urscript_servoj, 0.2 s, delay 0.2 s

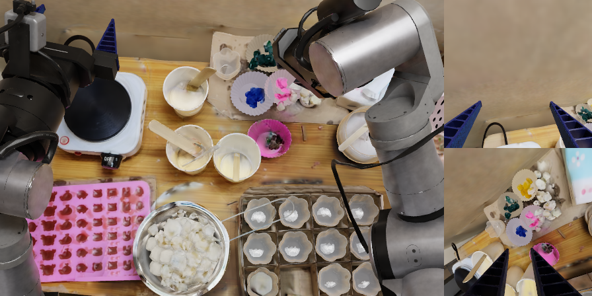R joints -64 -23 11 -81 -40 103 -24, 518 -104 161, 33 18 -93, -50 -80 -33, 34. L joints -23 12 12 -128 17 70 92, 539 219 268, 95 -15 -28, -16 -99 -1, 103. Camera 182 -14 946, 25 2 -97, 6 -100 0
servoj([-1.1193, -0.3971, 0.1981, -1.4070, -0.6920, 1.8033, -0.4221]) # right
rq_move(170) # right
servoj([-0.4032, 0.2020, 0.2057, -2.2291, 0.2957, 1.2164, 1.6104]) # left
rq_move(0) # left

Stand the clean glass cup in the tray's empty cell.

servoj([-1.1876, -0.3437, 0.2623, -1.1559, -0.7401, 1.6361, -0.2983]) # right
rq_move(195) # right
